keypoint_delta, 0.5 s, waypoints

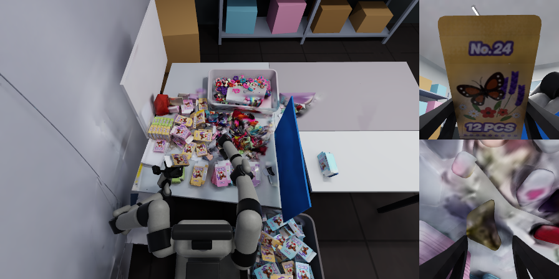R 107 1285 621, -1 100 1, 82 0 58, 45. L -161 1011 463, 57 -80 20, 34 1 -94, 64. Camera 1300, -1 86 50, 100 1 0

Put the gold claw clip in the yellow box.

R487486514502500493502500507 L501500499495500511501501492
